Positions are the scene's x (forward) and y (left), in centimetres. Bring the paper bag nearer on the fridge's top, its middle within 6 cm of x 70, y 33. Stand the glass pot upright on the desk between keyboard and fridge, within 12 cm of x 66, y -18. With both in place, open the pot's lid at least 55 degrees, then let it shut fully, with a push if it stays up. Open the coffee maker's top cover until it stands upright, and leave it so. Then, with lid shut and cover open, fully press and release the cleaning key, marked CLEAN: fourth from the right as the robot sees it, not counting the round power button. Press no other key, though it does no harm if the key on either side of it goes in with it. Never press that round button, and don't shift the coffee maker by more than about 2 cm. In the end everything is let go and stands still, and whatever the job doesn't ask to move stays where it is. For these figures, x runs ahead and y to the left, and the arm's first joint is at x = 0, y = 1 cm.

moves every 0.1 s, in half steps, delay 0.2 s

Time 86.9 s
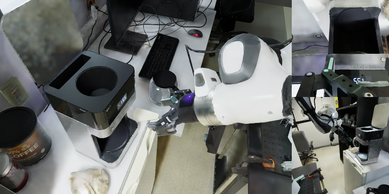C550 R505630341436568535453501412087e629512340

R497502500
hold
hold
hold
hold
R497502500
R497502500
R497502497
R497502497
R496502498
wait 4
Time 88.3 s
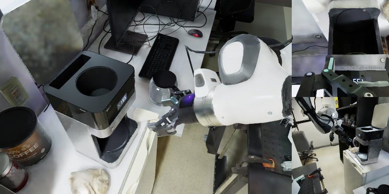C550 R505630340436569534453500412087e629512340

hold
hold
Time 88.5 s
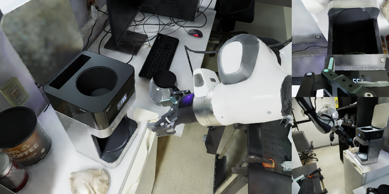C550 R505630340436569534453500412087e628512341

done
